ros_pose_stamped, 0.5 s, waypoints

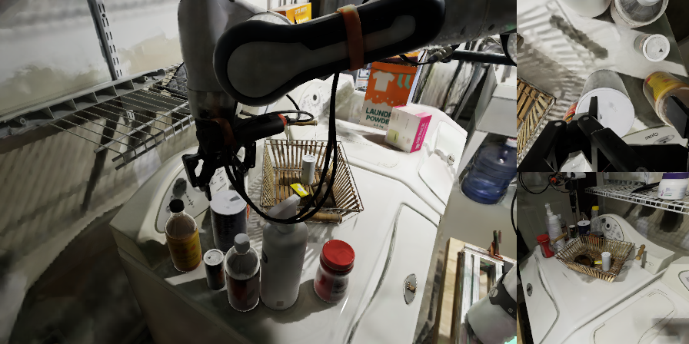R 597 228 208, -5 3 -100, 47 88 0, 64. Camera 296 587 593, 42 -69 -59, -85 -53 0
pose: {position: {x: 0.5974, y: 0.2282, z: 0.2083}, orientation: {x: -0.242, y: -0.970, z: -0.006, w: 0.029}}
gripper: {position: 0.0640}

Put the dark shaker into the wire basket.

pose: {position: {x: 0.6026, y: 0.2838, z: 0.1688}, orientation: {x: -0.247, y: -0.965, z: -0.020, w: 0.083}}
gripper: {position: 0.0638}
